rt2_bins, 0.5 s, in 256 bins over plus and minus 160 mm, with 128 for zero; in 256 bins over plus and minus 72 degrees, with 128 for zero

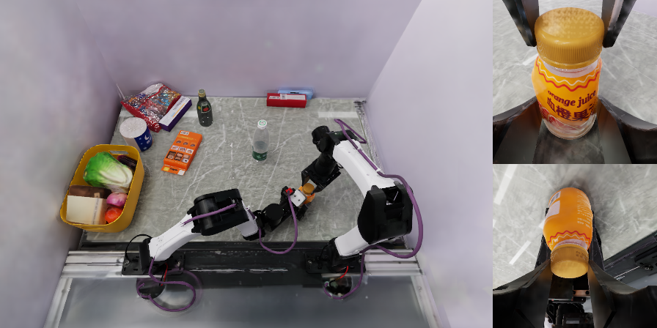R 232 -228 117, 2 -1 -100, -77 -64 -1, 40. L 230 -220 34, 63 -77 -1, -77 -63 0, 59. Camera -195 21 960, 53 -3 -85, -1 -100 2

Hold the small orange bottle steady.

0 124 126 128 129 128 72 148 128 129 128 128 128 128 123
